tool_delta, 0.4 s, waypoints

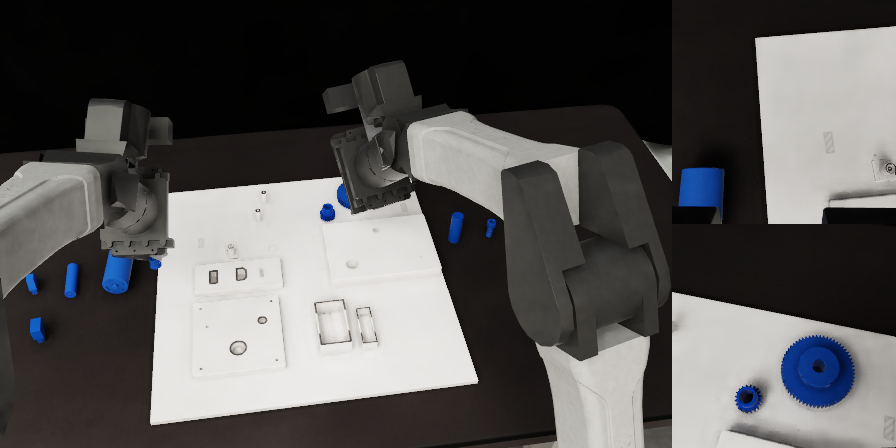R 42 631 653, -25 75 61, 93 1 37, 28. L -227 627 562, -3 80 60, 100 0 5, 10. Camera 706, 0 71 70, 100 0 0

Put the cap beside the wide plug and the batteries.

R507474507504500495499 L473422471506506493490
